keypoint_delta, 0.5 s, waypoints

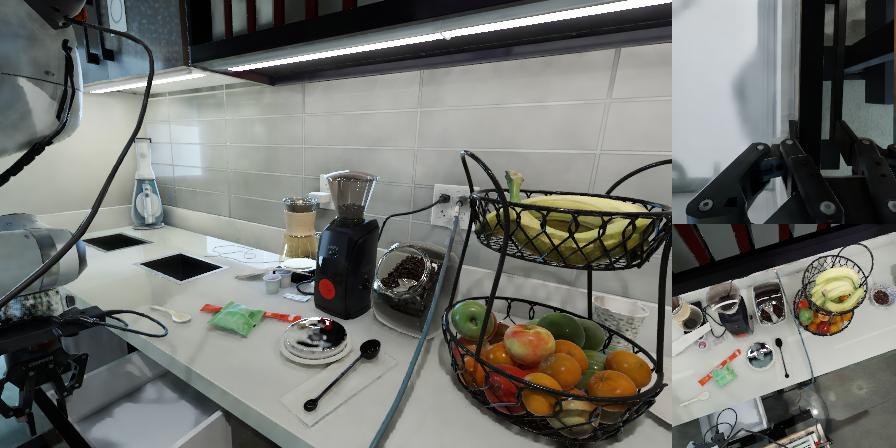R -478 460 469, 19 96 -20, -55 -7 -83, 37. Camera 402, 1 22 98, 100 -3 0

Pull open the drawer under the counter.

R496476495495501494500500502
